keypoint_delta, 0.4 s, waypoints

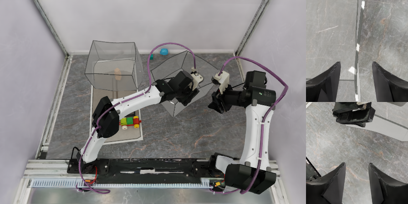R 245 706 394, -61 64 47, 62 1 78, 38. L 160 819 489, 58 70 42, 59 0 -81, 50. Camera 966, -1 87 49, 100 1 0

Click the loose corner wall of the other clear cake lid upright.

R500500500497500497502500504 L500503502496502503501502495
